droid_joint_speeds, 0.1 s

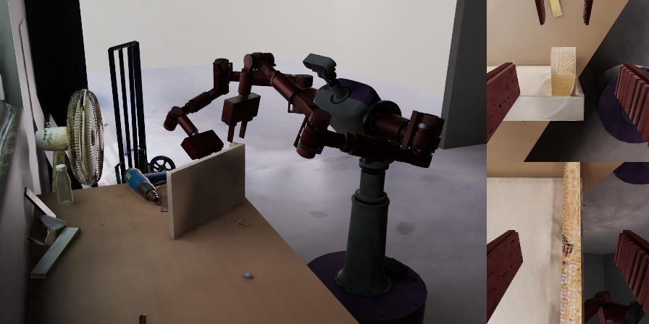R joints 42 57 -13 -65 150 79 86, 628 -171 129, -33 71 -62, -90 -43 -1, 58. L joints -55 110 -24 -58 -89 101 -15, 590 -105 266, 9 -19 -98, -90 -43 0, 61. Base. Camera 1374 1553 832, -41 -84 -34, -90 44 0

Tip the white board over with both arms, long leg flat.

[-0.06, -0.01, 0.01, -0.18, -0.04, -0.19, 0.07, 0.36, 0.02, 0.00, 0.04, 0.00, 0.00, -0.04, 0.03, 0.44, 0.000, 0.000, 0.00]
